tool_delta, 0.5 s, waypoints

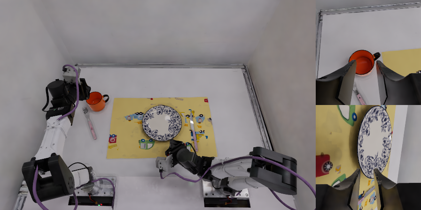R 54 888 321, -63 47 61, -9 -83 55, 23. L -352 720 539, 12 34 93, 99 -1 -12, 34. Camera 965, -1 85 52, 100 1 0

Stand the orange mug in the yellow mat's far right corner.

R481528459507493509499 L424443586496493510499
